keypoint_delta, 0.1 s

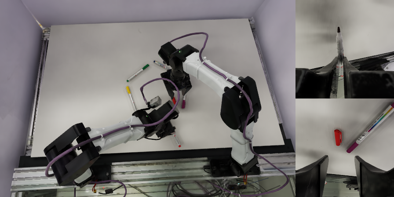R 135 818 334, 0 100 -1, 94 0 33, 47. L 106 834 171, 42 88 22, 81 -47 35, 9. Camera 884, 1 93 36, 100 -1 0

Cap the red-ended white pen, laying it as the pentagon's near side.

R494518495497500496505499501 L513479506529460537552461541
